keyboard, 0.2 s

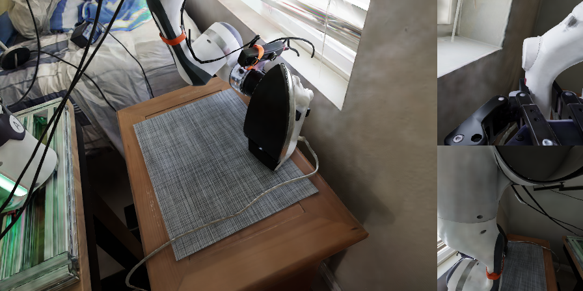R 131 447 480, 58 3 -81, -79 -23 -57, 27. Camera 538, -10 74 66, 99 13 0

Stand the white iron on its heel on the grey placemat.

> x27
